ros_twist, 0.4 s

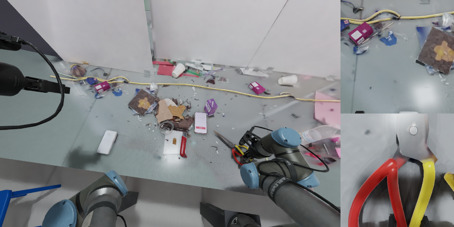R 345 -395 22, 0 0 -100, 79 -62 0, 24. L 374 407 439, 51 2 -86, -1 -100 -3, 88. Camera 150 0 764, 49 6 -87, 13 -99 0

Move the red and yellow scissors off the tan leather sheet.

right_twist: {linear: {x: 0.000, y: 0.000, z: -0.010}, angular: {x: 0.00, y: 0.00, z: 0.00}}
right_gripper: {position: 0.000}
left_twist: {linear: {x: 0.000, y: 0.000, z: 0.000}, angular: {x: 0.00, y: 0.00, z: 0.00}}
left_gripper: {position: 0.088}
